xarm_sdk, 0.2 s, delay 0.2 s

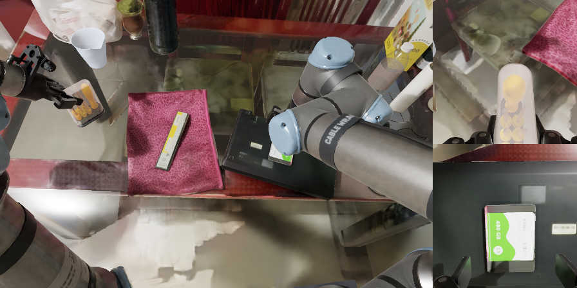R 458 -276 100, 0 0 -100, 39 92 0, 87. L 631 335 110, 36 -44 -82, -78 -63 0, 39. Camera 67 14 762, 50 -10 -86, -11 -99 6
right.set_servo_cartesian([457.7, -276.3, 99.5, -179.8, 0.2, 157.3])
right.set_gripper_position(843)
left.set_servo_cartesian([631.4, 334.9, 110.0, 179.9, -34.8, -50.9])
left.set_gripper_position(383)

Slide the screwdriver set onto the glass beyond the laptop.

right.set_servo_cartesian([457.9, -276.3, 99.8, -179.8, 0.3, 157.3])
right.set_gripper_position(850)
left.set_servo_cartesian([663.6, 320.9, 110.9, 180.2, -34.9, -56.9])
left.set_gripper_position(0)
